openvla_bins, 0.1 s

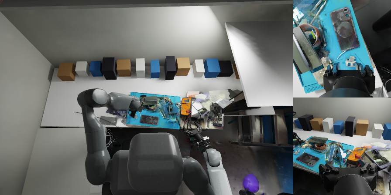R 314 198 1187, -25 -50 83, 95 -27 12, 89. L -91 141 1358, 4 36 93, -41 86 -31, 55. Camera 1382, -1 -39 -92

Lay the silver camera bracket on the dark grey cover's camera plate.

128 128 128 128 128 128 255 127 129 128 126 129 132 158
